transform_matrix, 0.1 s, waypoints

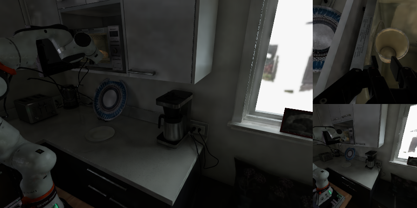R 566 173 614, 70 66 -29, 24 17 95, 27. Camera -235 -739 710, 82 45 -36, 47 -88 -2
matrix: -0.675 0.244 0.696 0.566 0.736 0.169 0.655 0.173 0.043 0.955 -0.294 0.614; gripper: 0.027

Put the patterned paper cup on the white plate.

matrix: -0.623 0.217 0.752 0.591 0.776 0.048 0.629 0.184 0.100 0.975 -0.198 0.652; gripper: 0.026
